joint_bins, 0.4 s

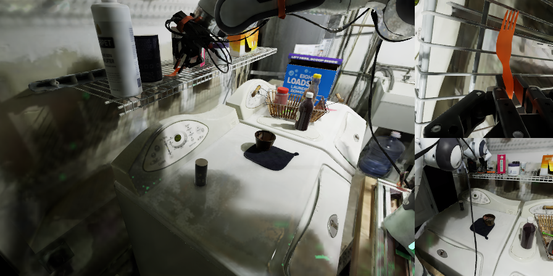R joints -19 32 33 -77 -18 137 89, 828 98 327, 51 16 -85, 81 24 53, 15. Camera 287 661 505, 49 -69 -53, -80 -59 3

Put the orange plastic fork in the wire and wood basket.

105 88 137 74 143 160 125 0
